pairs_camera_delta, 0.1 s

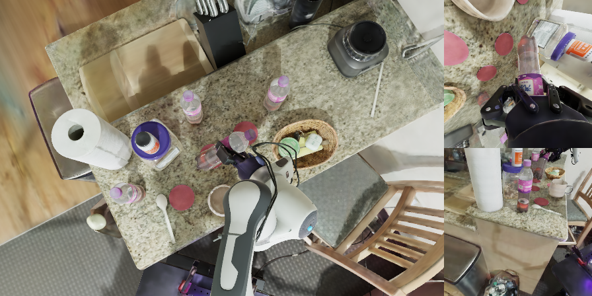R 14 -3 914, -50 -48 72, -74 -18 -64, 59. Camera 1079, 0 -16 -99

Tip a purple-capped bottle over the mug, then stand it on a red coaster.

position x=-22 y=+50 z=-18 rotation rx=-1.6 ry=-8.3 rz=+3.4 grip=-40
